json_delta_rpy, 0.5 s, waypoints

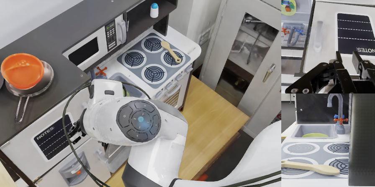R 598 294 358, 61 2 -79, -7 100 -2, 25. Camera 226 446 1031, 40 -40 -82, -71 -71 0

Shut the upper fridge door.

{"arm": {"position": {"x": -41.1, "y": -8.3, "z": -23.0}, "rotation": {"roll": 0.9, "pitch": 4.3, "yaw": 1.9}, "grip": 0.82}}
